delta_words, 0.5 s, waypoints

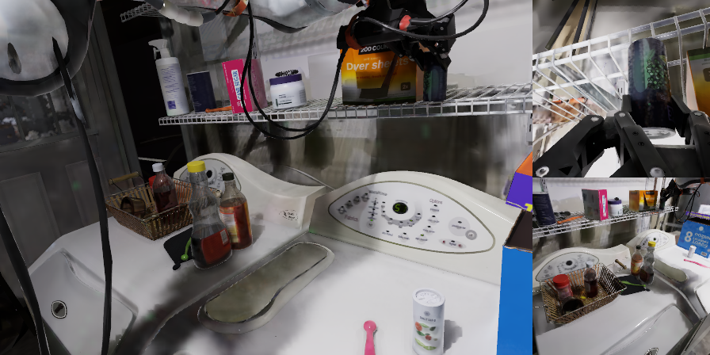R 312 23 682, 58 74 34, -50 -1 87, 40. Camera 416, -4 29 96, 99 13 0

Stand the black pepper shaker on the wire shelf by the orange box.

R right 9 down 6 away 5 tipright 1 close 40
